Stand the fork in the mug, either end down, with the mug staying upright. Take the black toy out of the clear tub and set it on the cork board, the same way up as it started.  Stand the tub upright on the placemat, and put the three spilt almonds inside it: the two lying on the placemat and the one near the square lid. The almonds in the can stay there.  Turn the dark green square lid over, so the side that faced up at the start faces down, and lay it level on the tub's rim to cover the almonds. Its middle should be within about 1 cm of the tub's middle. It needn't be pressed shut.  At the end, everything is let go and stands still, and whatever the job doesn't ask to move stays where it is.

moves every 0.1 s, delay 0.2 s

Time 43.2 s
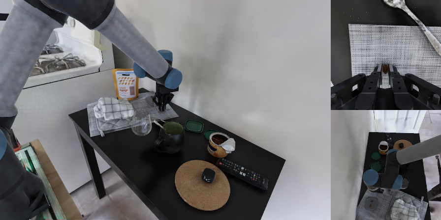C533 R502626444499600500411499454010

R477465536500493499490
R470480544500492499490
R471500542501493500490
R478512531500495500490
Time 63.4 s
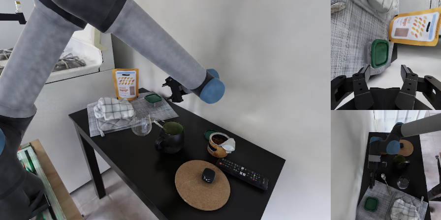C533 R506604446443553563465415540055

hold
hold
hold
hold
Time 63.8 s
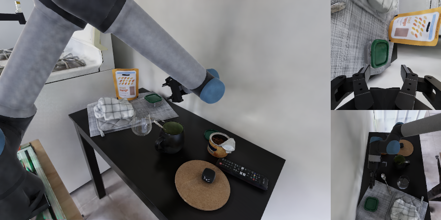C533 R506604446443553563465415540055

hold
hold
hold
hold
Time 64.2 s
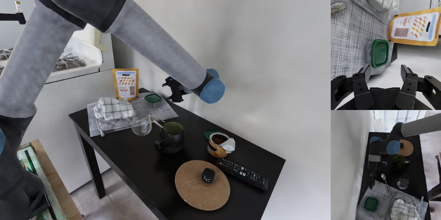C533 R506604446443553563465415540055

done
